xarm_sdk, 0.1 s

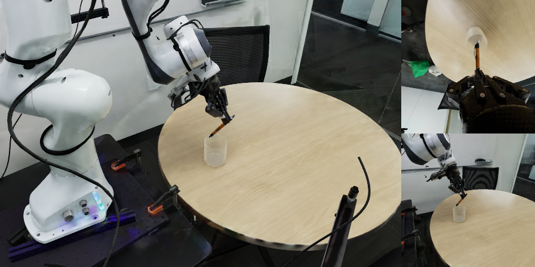R 478 -32 195, 25 -42 -87, 86 50 1, 10. Camera -130 -640 815, 50 60 -62, 77 -64 0
arm.set_servo_cartesian([478.0, -31.6, 195.2, 179.6, 29.3, 120.1])
arm.set_gripper_position(93)

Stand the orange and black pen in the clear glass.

arm.set_servo_cartesian([471.2, -18.9, 151.5, 180.4, 35.8, 119.9])
arm.set_gripper_position(0)
